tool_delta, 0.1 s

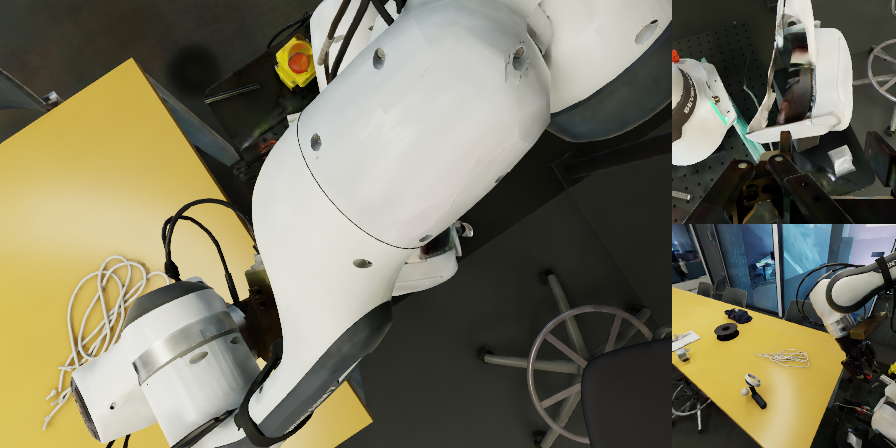R -5 691 -78, 67 70 25, 27 8 -96, 58. Camera 997, 0 100 2, 100 0 0

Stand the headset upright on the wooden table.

R540494527499513497500
